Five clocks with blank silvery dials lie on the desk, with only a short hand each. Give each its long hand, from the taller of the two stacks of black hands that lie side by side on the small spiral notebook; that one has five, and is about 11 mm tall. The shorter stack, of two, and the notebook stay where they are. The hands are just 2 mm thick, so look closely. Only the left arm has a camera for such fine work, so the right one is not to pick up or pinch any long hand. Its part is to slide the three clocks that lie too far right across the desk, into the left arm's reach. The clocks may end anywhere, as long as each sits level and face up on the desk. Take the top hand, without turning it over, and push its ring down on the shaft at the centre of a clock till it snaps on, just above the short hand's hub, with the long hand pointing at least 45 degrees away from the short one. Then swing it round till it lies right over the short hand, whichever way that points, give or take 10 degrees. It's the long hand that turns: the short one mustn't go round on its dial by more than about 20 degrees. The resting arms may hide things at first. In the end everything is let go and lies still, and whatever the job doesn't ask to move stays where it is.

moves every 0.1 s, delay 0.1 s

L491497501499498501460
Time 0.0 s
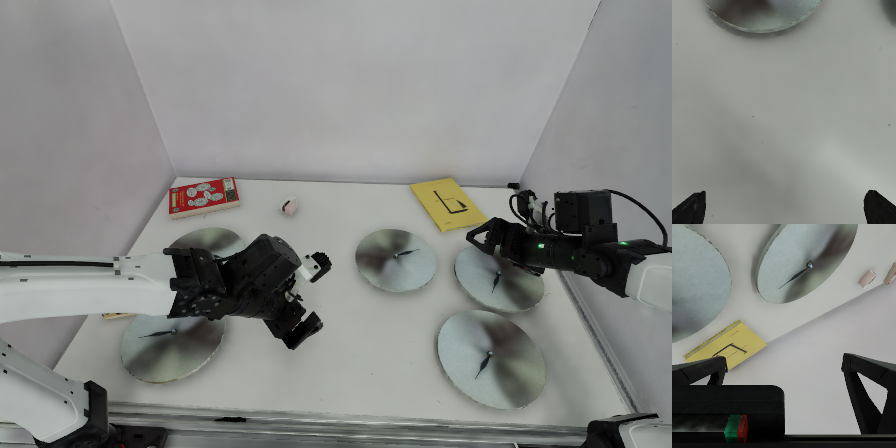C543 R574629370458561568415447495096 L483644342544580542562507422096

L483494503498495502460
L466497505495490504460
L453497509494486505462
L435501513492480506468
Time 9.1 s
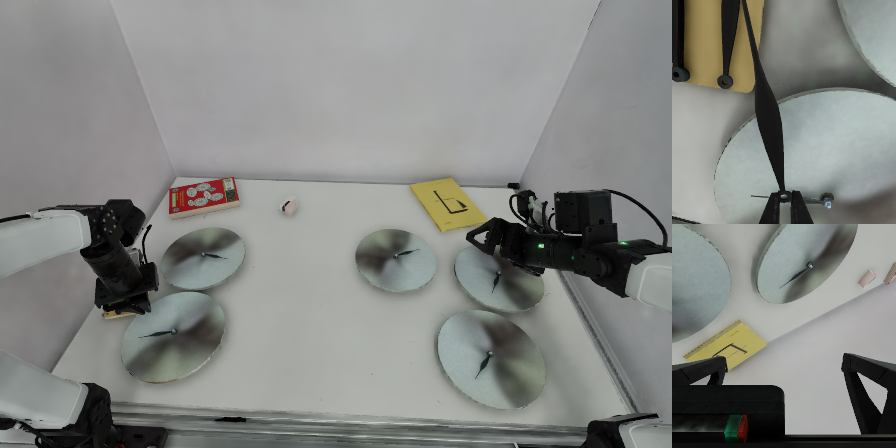C543 R574629370458561568415447495096 L407658345500600503589499546009

L534511486500469498493
L518509493500478499493
L509506497500486500493
L504503500501492500493
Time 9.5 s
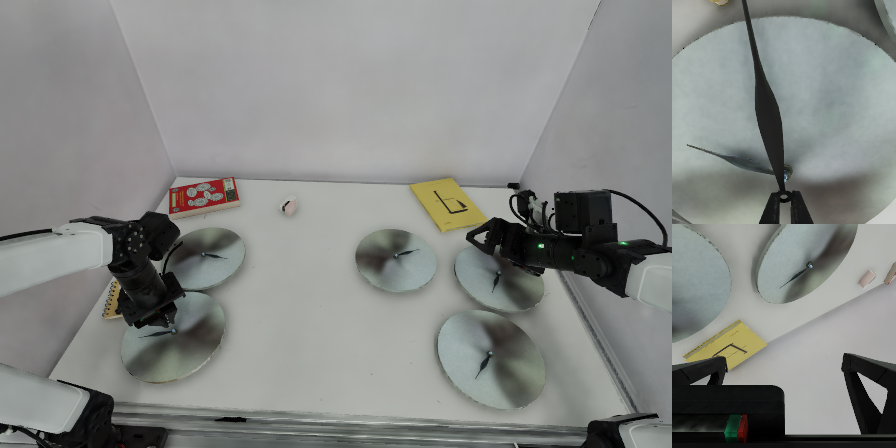C543 R574629370458561568415447495096 L415660342500600503576498565009

L502503499500496500493
L502503499
L501503498
L501503498
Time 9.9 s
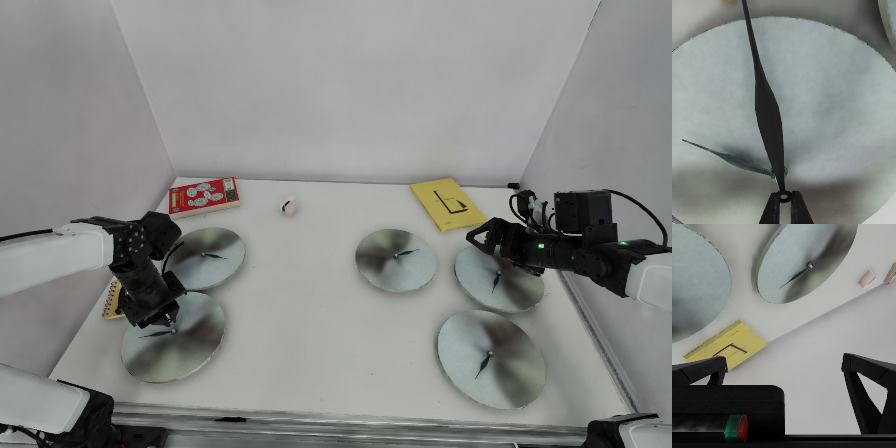C543 R574629370458561568415447495096 L416660343500600504573497569009

L501502498
L501501498
hold
hold
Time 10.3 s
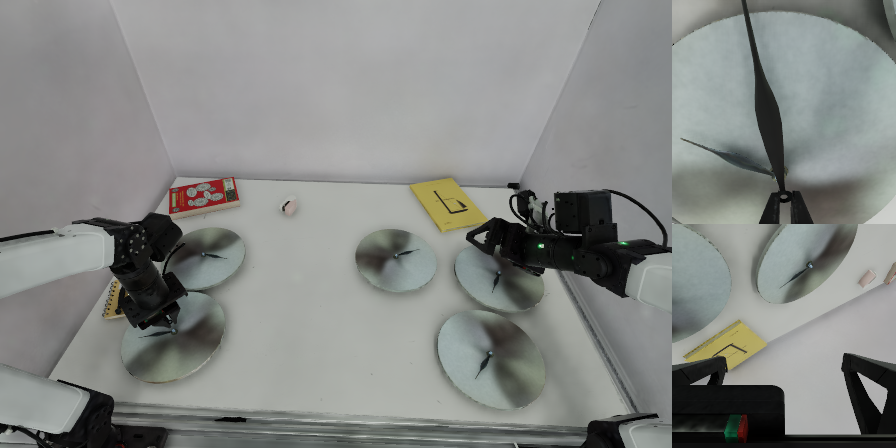C543 R574629370458561568415447495096 L416661342500600503573498568009

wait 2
L501500499500502500493
L502500498500503500493
L503500497500504500493
L503500497500505500493
L502499498501504500493
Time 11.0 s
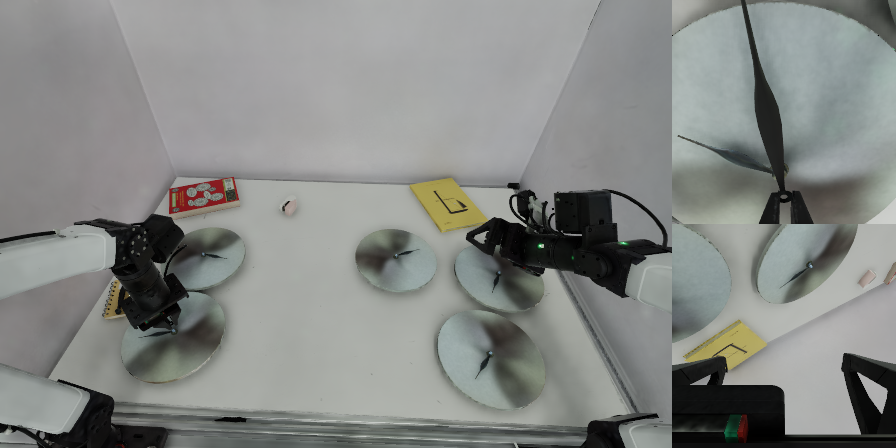C543 R574629370458561568415447495096 L417661341500600503574498567009

L501499499501504500493
L501498500501503500493
L501498501
L501498501
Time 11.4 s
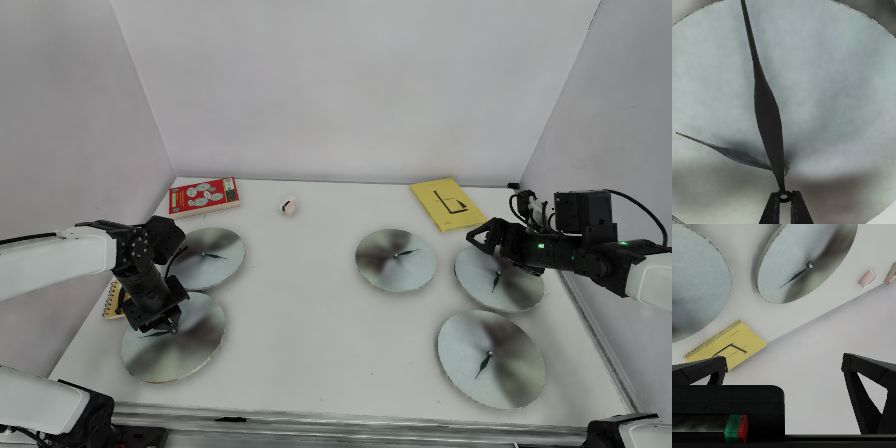C543 R574629370458561568415447495096 L417661341500600502575498566009

L500498501
L500498501
hold
hold
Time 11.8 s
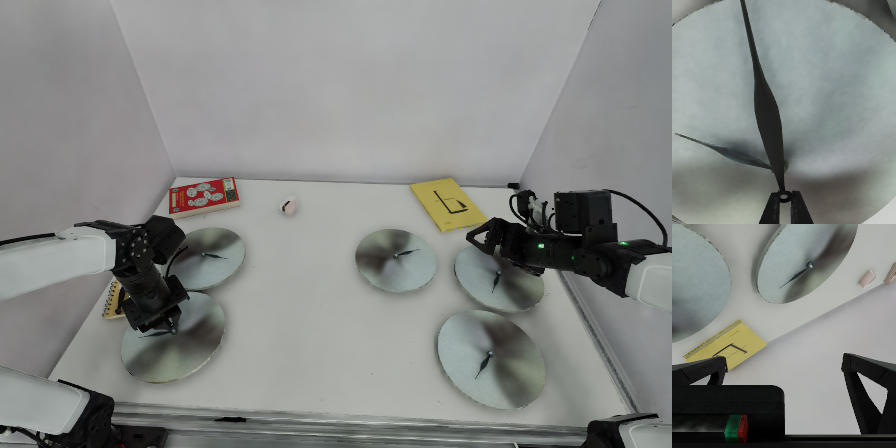C543 R574629370458561568415447495096 L417661341500600503576498565009

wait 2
L499501501
L499502500499499501493
L499504499498500501493
L500506499497500501493
L499508498496499501493
L499509497495500502493
L499510497495500502493
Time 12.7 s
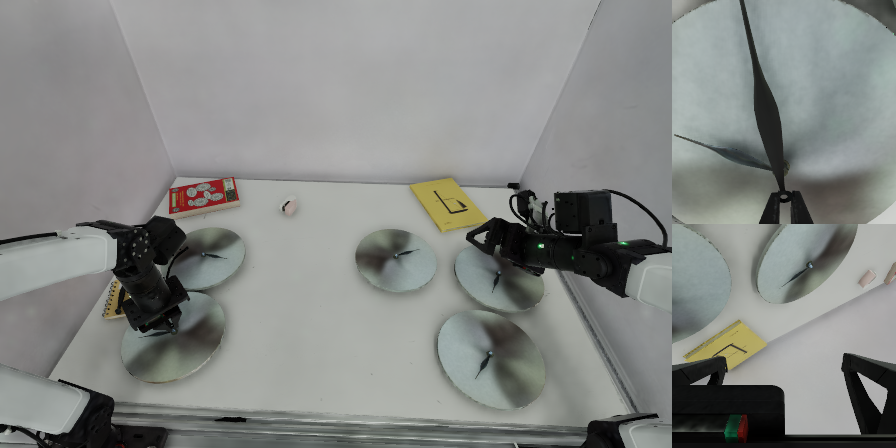C543 R574629370458561568415447495096 L417662341500600501576499565009

L499509497495500502493
L499509497495499502493
L499509497495499502493
L499509497495499502493
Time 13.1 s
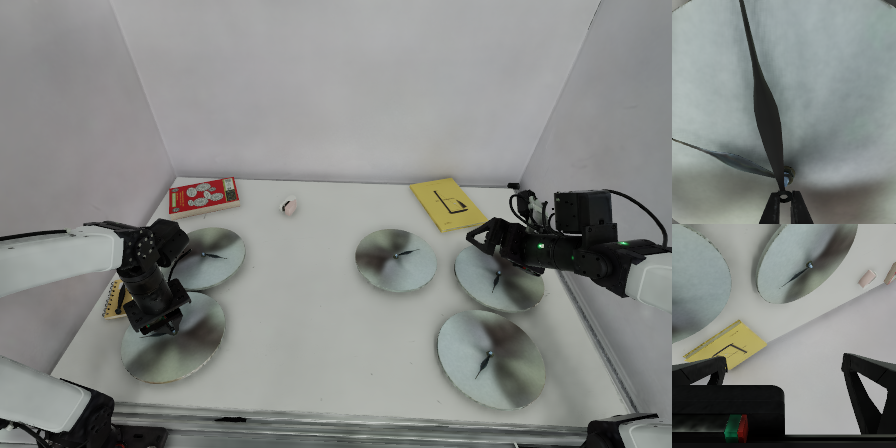C543 R574629370458561568415447495096 L417664340499600497576503564009

L499509497495499502493
L499508498498499501493
L499508498501499500493
L498510495500499500493
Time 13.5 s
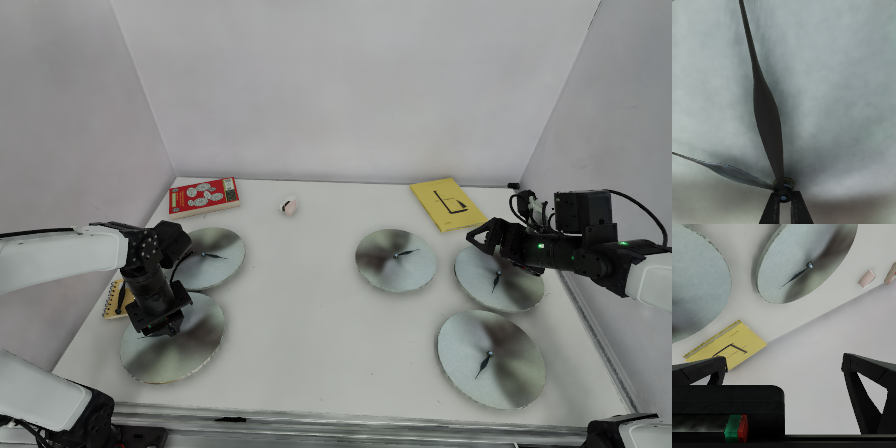C543 R574629370458561568415447495096 L417665340498600496576504564009

L497512491498499500493
L496514488495499501493
L496517485493500502493
L496517485493500502493
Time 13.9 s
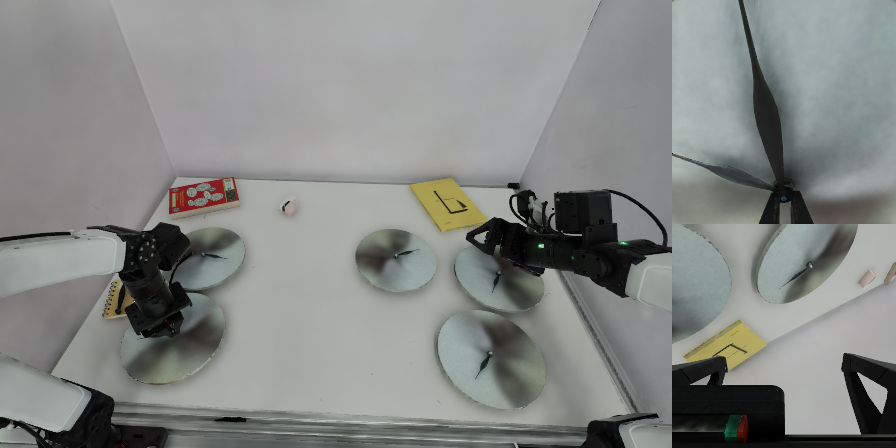C543 R574629370458561568415447495096 L417666340499600499577501564009

L496517485493500502493
L498508495497500501493
L501499503502500500493
L501499503
L501500503
L500500503
L500500502
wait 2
L499503498499499501493
L498506495498499502493
L498506495498492502493
L498506495498485502493
L498506495498472502493
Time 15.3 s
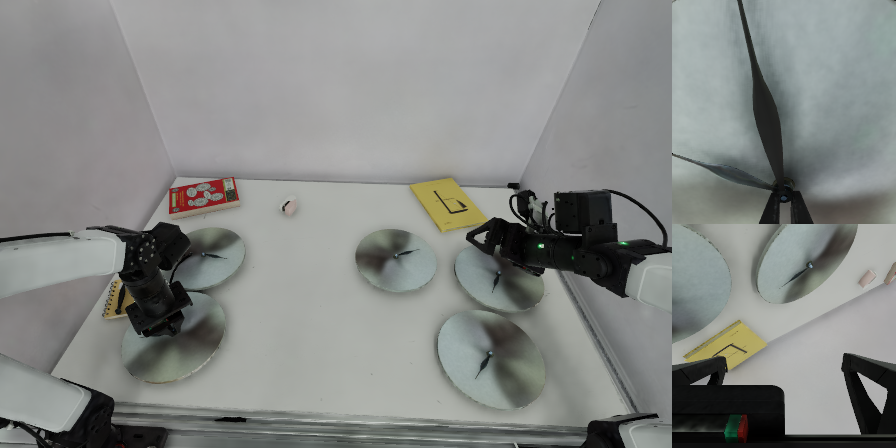C543 R574629370458561568415447495096 L417666340499600499575501567009

L498506495498462502493
L498506496498453502493
L498506496497447503493
L498506496497445503493
